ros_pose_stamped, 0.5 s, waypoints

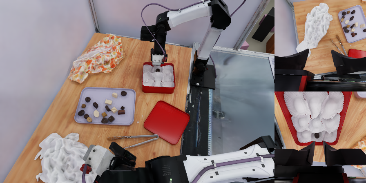R 248 -258 86, -5 34 -94, 98 18 1, 32. L 301 367 232, 75 -12 -64, -16 -99 0, 86. Camera 192 428 817, 14 -54 -83, -97 -24 -1
right_pose: {position: {x: 0.2482, y: -0.2584, z: 0.0859}, orientation: {x: -0.628, y: -0.758, z: -0.117, w: 0.131}}
right_gripper: {position: 0.0318}
left_pose: {position: {x: 0.3012, y: 0.3673, z: 0.2317}, orientation: {x: 0.904, y: -0.073, z: 0.420, w: 0.035}}
left_gripper: {position: 0.0856}

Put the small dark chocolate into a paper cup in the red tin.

right_pose: {position: {x: 0.3289, y: -0.0828, z: 0.1036}, orientation: {x: -0.720, y: -0.649, z: -0.189, w: 0.157}}
right_gripper: {position: 0.0355}
left_pose: {position: {x: 0.3012, y: 0.3673, z: 0.2318}, orientation: {x: 0.904, y: -0.074, z: 0.420, w: 0.036}}
